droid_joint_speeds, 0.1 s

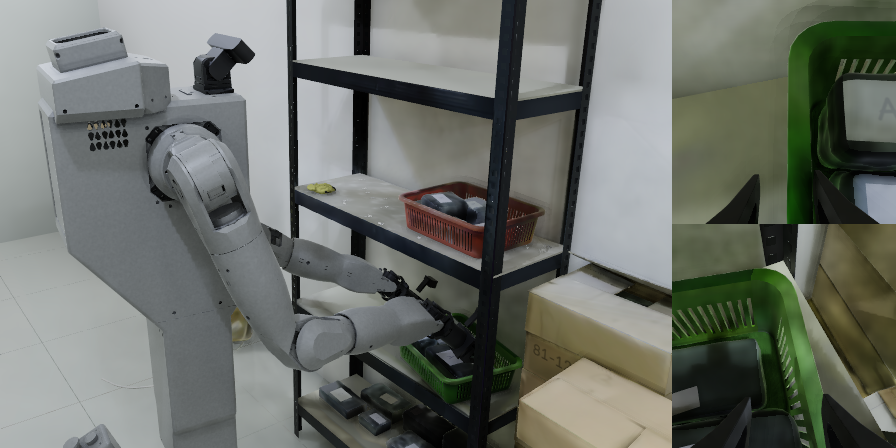R joints -20 -8 22 62 -38 -24 -34, 736 -193 128, 71 -21 -67, -28 -96 -1, 41. L joints 32 7 -34 -42 34 22 -13, 784 111 90, 71 -6 -70, -8 -100 1, 31. Torso joints -284. Base. Camera -369 -1421 1096, 45 83 -34, 88 -47 0

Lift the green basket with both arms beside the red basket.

[-0.25, 0.02, 0.00, -0.52, 0.00, 0.18, 0.18, 0.54, 0.00, -0.04, 0.04, 0.01, 0.00, 0.00, -0.11, 0.67, 0.000, 0.000, 0.000, 0.00]
